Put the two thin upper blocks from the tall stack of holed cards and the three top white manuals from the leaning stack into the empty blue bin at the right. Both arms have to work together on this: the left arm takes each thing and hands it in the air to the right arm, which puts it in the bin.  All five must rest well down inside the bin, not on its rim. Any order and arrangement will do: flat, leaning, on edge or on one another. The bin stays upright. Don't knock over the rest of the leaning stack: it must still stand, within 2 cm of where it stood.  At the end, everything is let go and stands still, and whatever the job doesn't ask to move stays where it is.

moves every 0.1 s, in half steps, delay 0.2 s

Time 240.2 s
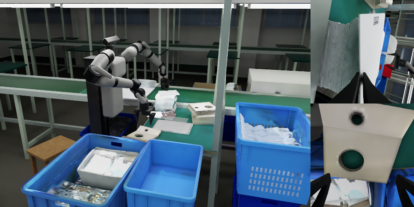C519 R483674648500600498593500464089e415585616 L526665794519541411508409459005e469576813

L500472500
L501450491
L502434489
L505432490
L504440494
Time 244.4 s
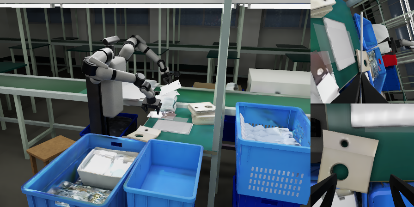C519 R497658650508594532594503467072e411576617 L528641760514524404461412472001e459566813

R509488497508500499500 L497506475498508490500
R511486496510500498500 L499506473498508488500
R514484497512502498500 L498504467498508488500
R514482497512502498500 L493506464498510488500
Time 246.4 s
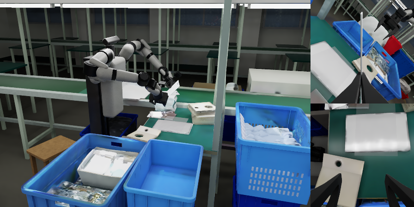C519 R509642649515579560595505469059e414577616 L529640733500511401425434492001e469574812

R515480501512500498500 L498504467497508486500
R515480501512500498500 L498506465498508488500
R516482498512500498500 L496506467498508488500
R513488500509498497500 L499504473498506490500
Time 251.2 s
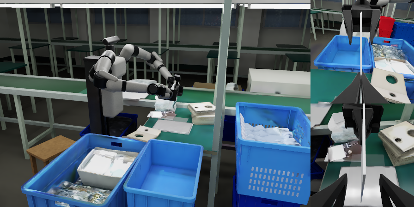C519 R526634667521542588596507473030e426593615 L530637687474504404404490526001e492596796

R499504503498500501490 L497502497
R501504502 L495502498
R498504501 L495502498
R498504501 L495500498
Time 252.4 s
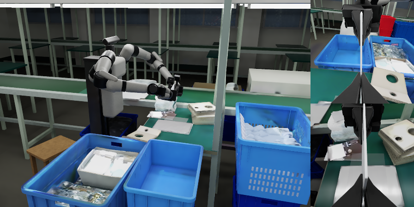C519 R525635667521543588596507473002e426593615 L530638687473505404404491526004e492596796

R502496499 L507504506
R502496499 L507504506
L506504504
L506502504
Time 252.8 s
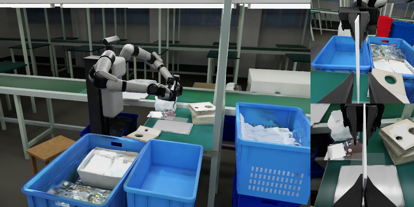C519 R525635668521543588596508473002e426593615 L529637686472504404404491528020e492596796

R500500487 L506504515501496502516
R497502475498502501499 L507502525503496503516
R496502467496502500499 L507500530504496505510
R497502463494504500499 L506498528502498506500
R496502459493504498499 L503496526502498506500
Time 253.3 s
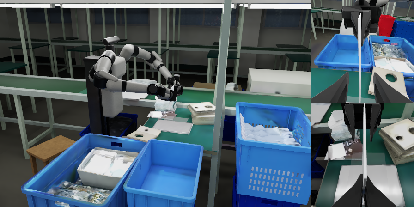C519 R525635666521543588596508473002e426592615 L531637689475506403404490525035e491595797

R494502462493504498499 L504498528502498506500
R498502465493504498499 L503498525502498506500
R500504466491504499499 L500500523505496509507
R500504464487506499499 L496500523506496511507
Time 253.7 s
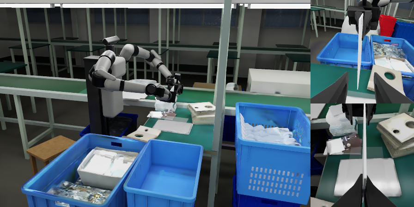C519 R524636661523546586595507471002e424591615 L532637694476506403403487523035e489593799

R501504461485508499499 L498500524506494511505
R501504461485508499499 L501500525507492512500
R501506463485510499499 L498500524507492512500
R502506471489508500499 L501498519505494509500
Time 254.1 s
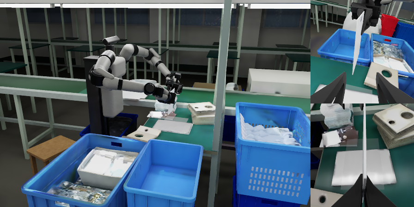C519 R524638655526553581594505467002e422589615 L531637698479509403404480519041e487590802

R500504472489506500499 L502500518505494509507
R500508470487506500499 L501500519506494511507
R500508466485508501499 L500500523507492512500
R499510462485510501499 L501498525506492511500
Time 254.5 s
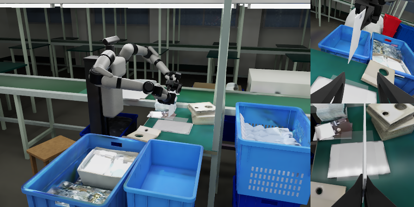C519 R524639649530558576593502462002e421587615 L531638702482512402405473515045e484586804

R500508464485510499499 L501500525506492511500
R497506474487506500499 L500500517505494509500
R497506475487506500499 L500500517505494509507
R499506473487506500499 L499498520506494511507
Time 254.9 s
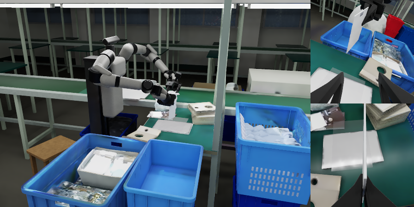C519 R525640643534566567590498457002e420585615 L531638707486515402407465508048e481582806

R498508467485508501499 L501500525507492512500
R500508464485508499499 L501500525507492512500
R500506464485508499499 L500500523507492512500
R497506475489506500499 L500500517505494509500
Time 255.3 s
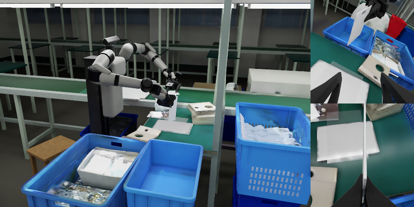C519 R525642637537571560588494453002e419584615 L531638712489519402409458502054e478579807

R497506475489506500499 L500498517505494509507
R499506473487506500499 L499500520506494511507
R498506467485508501499 L500500523506492511500
R500506466485508501499 L501500525506492511500
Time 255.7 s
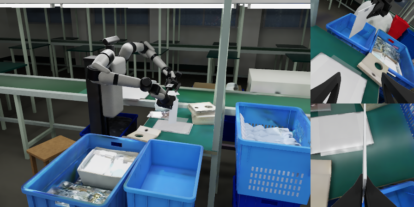C519 R525643632539575553586491450002e418582615 L531638715491522403412452497059e476577809

R498506465485508501499 L498500524507492512500
R499506473489506500499 L500500517505494509500
R498506471487508500499 L500498517505494509507
R499506468485508501499 L499500520506494511507
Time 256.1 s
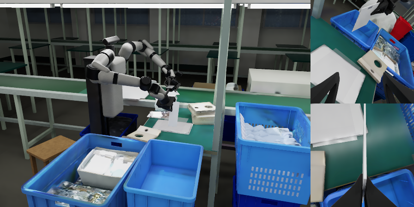C519 R525644627541579545584487447002e417581615 L531639719494526404415447491060e473574809

R498506467485508499499 L500500523507492512500
R499504468487508499499 L500500523507492512500
R496508467485508501499 L498500522506492511500
R497506475489506500499 L500498517505494507500
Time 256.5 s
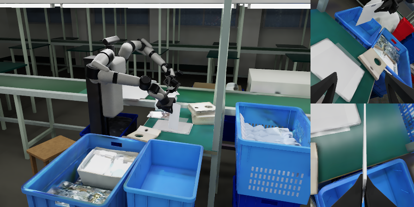C519 R525645621543583535581482444002e417581616 L531639724496531405421441484066e470572810

R499502475489506500499 L500500517505494509507
R500504470487506500499 L501500519506494511507
R498506467485508499499 L501498525506492511505
R500506466485508499499 L503498525506490511500
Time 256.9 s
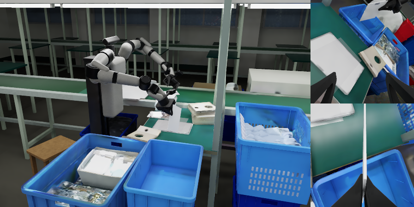C519 R525646617544585528579478442002e417580616 L530639727498534406424438480070e468571811

R498508467485508501499 L503498525507490512500
R499504475489506500499 L500500517503494509500
R499504475489506500499 L502498518505494507507
R499506468487506500498 L502498523505494509507
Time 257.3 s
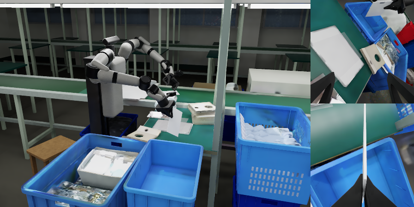C519 R525648611545587517575473440002e417580616 L530639731500538407431433473073e466569811

R500506466485508501499 L503498526506492511500
R500506466485508499499 L503500526507490512500
R500506464485508499499 L503500526509490512500
R499504473489506500499 L505498519505494507500
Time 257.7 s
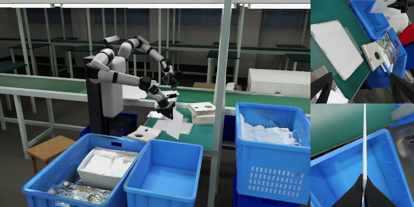C519 R525649605546589507573467440002e417580616 L529640736500542409438429467079e464567811

R500504472490506502499 L506496521505494507506
R501506468487508500499 L504498522505492509506
R500508464485510499499 L506498528506492511500
R498508465485508501499 L506498528506492511500
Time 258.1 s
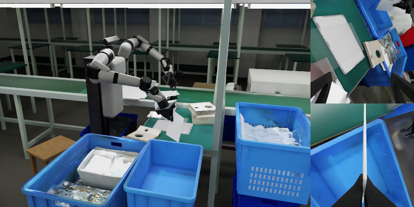C519 R525650600546589498570463439002e418581616 L529641740501546411444427461084e463567812

R500508464485508501499 L505498526506492511500
R500504472489506500499 L502498518505494507500
R499504473489506500499 L506498521505492507505
R499506468487508500499 L505500524505492509505
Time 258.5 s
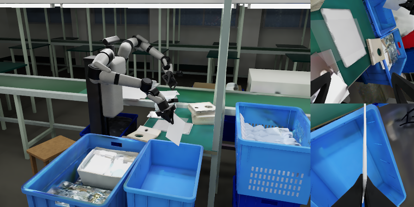C519 R525651595545588489567458439002e419581616 L529641744501550413450425456084e462566812

R497508463485510501499 L506502528508492510500
R498508467485508501499 L506502528508492510500
R498510467485508501499 L505500526506490511500
R499508473489506500499 L505500519505492507500
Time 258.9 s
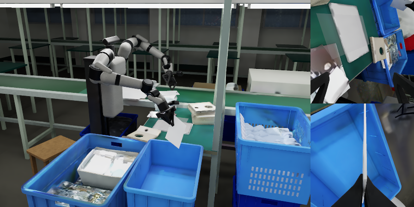C519 R525652588544587478564452440002e421582616 L529642749502555416458424450088e462565812

R499506473489506500498 L505502519505494507500
R498506467487508500499 L505504524505494509500
R498510465485508501499 L503506526506492511500
R496512467485508501499 L503508525506492511500
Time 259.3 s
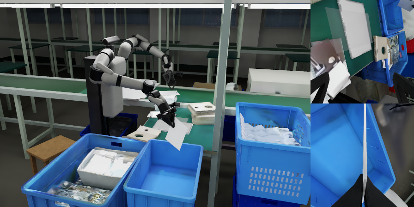C519 R525652583544585469561447441002e422584616 L529643753502558419465424445088e462565812

R496512467485508501499 L503508525506492511500
R497510475490506502498 L505504519505494509500
R497506486 L501508519505494509500
R498504494 L501510519504492511500
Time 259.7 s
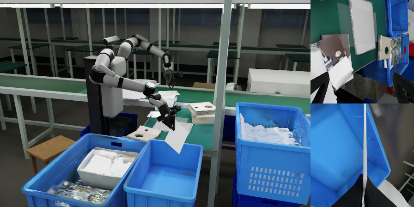C519 R525653578542582461558443443002e424585616 L529644758502562421472425440088e462565812

R498502494 L500514523505492513500
R497502492 L501512521506494511500
R495502493 L502510516505494509500
R496502495 L501508515503494508500
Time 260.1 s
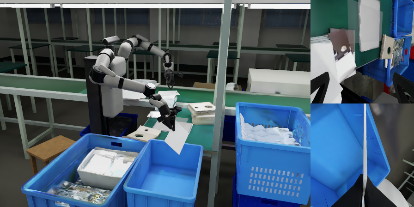C519 R525653577542582460558442443002e425586616 L529646763501566425480426435088e463566812

L502508512502496506500
L502508510502496506500
L501506508503496508500
L502506510503496508500
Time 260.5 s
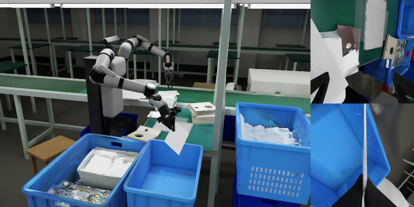C519 R525653577541582460558442443002e425586616 L529648766501568426485427433088e463566812

L503506508502496506500
L501506508
L500506506500498506500
L501506508502498506500
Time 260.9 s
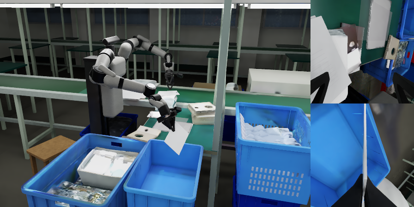C519 R525654577541582460558442443002e425586616 L529649768501569428489428431088e464567811

L503506508501498504500
L500506506501496504500
L501506508502496506500
L498506507502496506500
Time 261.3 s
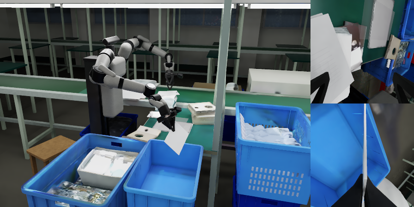C519 R525654577541582460558442443002e425586616 L529649770500570429492429430088e465567811

L501506508502498506500
L500504506500498506500
L503506508501496504500
L501506502
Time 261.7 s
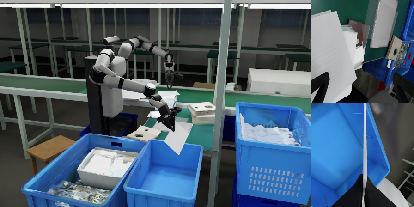C519 R525654577541582460558442443002e425586616 L529650772499572430495430429088e465567811

hold
hold
hold
L504502488
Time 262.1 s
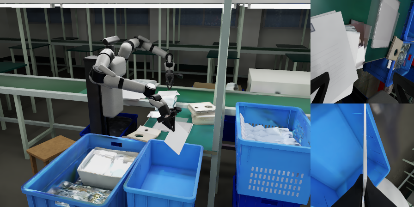C519 R525654577541582460558442443002e425586616 L529650772499572431497431428088e466568811

L509504478
L510504469501502502500
L512504468
L510504475
L511502477502500499500
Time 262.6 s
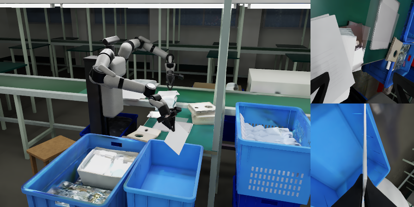C519 R525654577541582460558442443002e425586616 L531651767498573431497431427088e468569811

L512502474
L514502467
L513500465502500499500
L509500473
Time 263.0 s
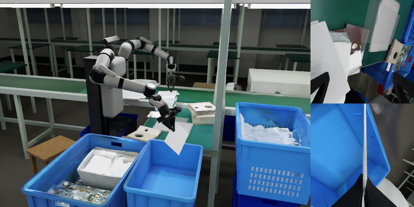C519 R525654577541582460558442443002e425586616 L533652763498573432498432427088e470570810

L509500473
L510502471
L511502466502502499500
L511502466
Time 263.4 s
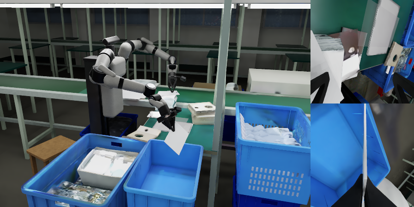C519 R525654577541582460558442443002e425586616 L534653759498574433498433426088e472571809

L509500473
L505512483
L502524493
L501520497
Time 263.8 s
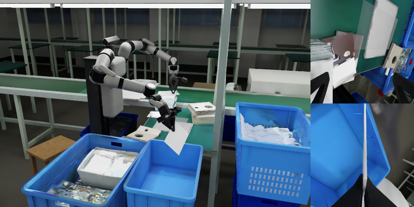C519 R525654577541582460558442443002e425586616 L536653753498575434497434425088e475573808

L497520503
L498520507
L496516512
L495510515
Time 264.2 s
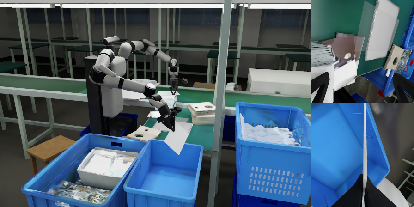C519 R525654577541582460558442443002e425586616 L536657753498575434497434425088e476574807

L492502520
L490502529
L487500535
L484498531
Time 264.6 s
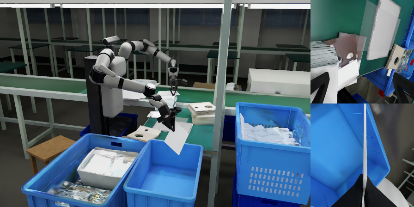C519 R525654577541582460558442443002e425586616 L536657756499575433497433425088e475573808

L485498533
L484500531
L484500531
L484498527
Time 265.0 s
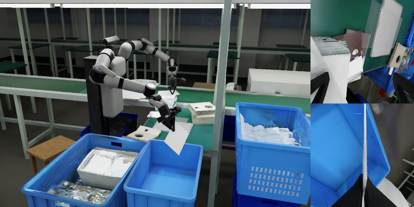C519 R525654577541582460558442443002e425586616 L534657762499575434497434425088e472572809

L486494524
L486490524
L486488526
L488484526
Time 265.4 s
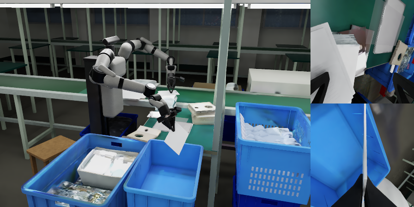C519 R525654577541582460558442443002e425586616 L532656767499575434497434425088e470570810

L488484526
L487484524
L491486521
L493492522502500499485
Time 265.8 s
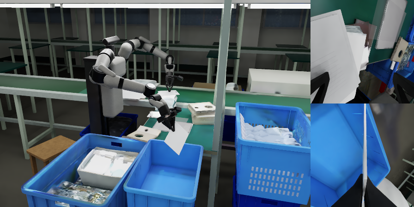C519 R525654577541582460558442443002e425586616 L529654773498575434498434425088e467569811

L494496525502500499485
L494500530502500499491
L495500532504500499500
L496500536
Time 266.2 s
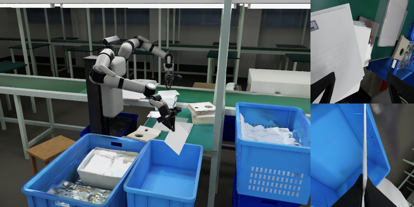C519 R525654577541582460558442443002e425586616 L527653776498575434498434425072e465568811

L493502534
L496502525
L496504525504500500485
L495504527504500500485
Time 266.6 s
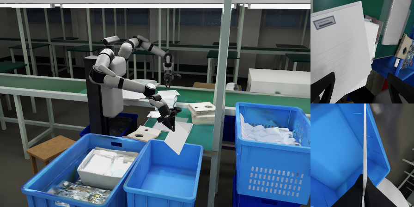C519 R525654577541582460558442443002e425586616 L526654782498576435497435424072e464567812

L493504534503500501491
L494502536503498501500
L495502532
L493502528502500499500
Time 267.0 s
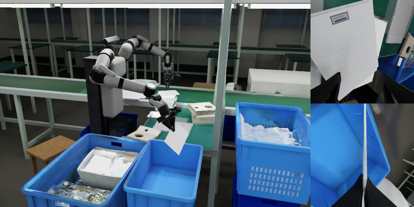C519 R525654577541582460558442443002e425586616 L525655787498578437497437422056e463566812

L495504527
L496502525504498499484
L498502522504498499484
L499500520502500499491
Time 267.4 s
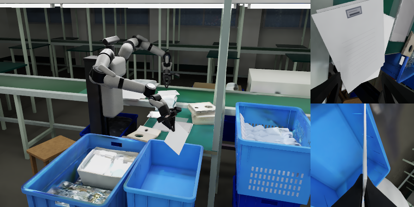C519 R525654577541582460558442443002e425586616 L524655792498578438498438422050e463566812

L499502520
L498502518
L497502516502500499500
L499500515
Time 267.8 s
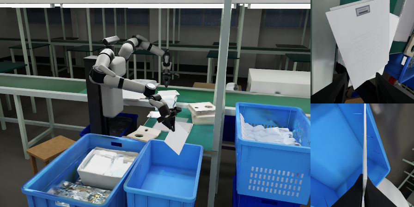C519 R525654577541582460558442443002e425586616 L523656794498579439498439421040e462566812

L499500515
L499500515
L499500515
L499500515502498499500
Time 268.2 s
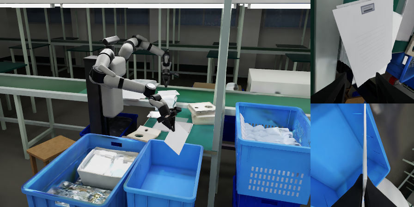C519 R525654577541582460558442443002e425586616 L523656797498579439498439421040e462566812

L499500515
L499502515
L499502515
L499502513502500499500
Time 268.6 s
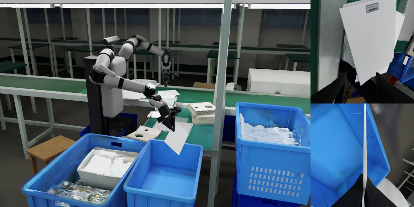C519 R525654577541582460558442443002e425586616 L523656799498580440498440420040e462566812

L499500513
L500500511
L501500508
L502498506
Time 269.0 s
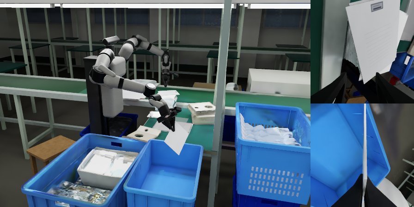C519 R525654577541582460558442443002e425586616 L522656800498580440498440420040e462566812

L501498504
hold
L501498504
hold
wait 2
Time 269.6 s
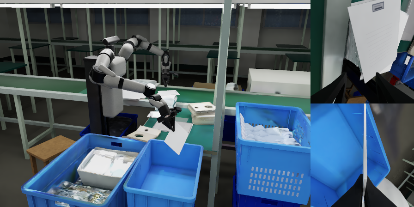C519 R525654577541582460558442443002e425586616 L523656801499580440498440420040e462566812

hold
L505500490500500500511
L509500478500500500511
L512498468498500501507
L511496462
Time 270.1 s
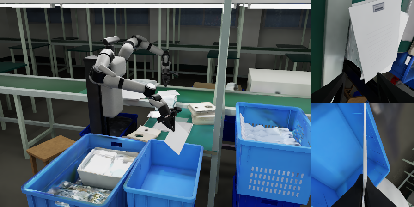C519 R525654577541582460558442443002e425586616 L523656801500581441499441419049e462566812

L512496457
L513496459
L511496466
L511496466496502500510
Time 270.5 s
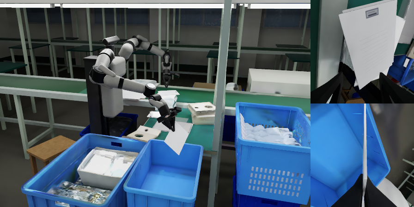C519 R525654577541582460558442443002e425586616 L525656795499580441499441420050e463566812

L512494464496500500510
L513496459496500500507
L512496457
L511496460
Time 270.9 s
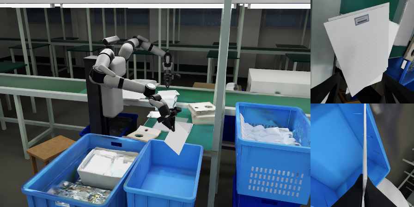C519 R525654577541582460558442443002e425586616 L527656791500579439500439421059e464567812

L511494460
L508496465
L508496465496502501511
L510496462496502501511
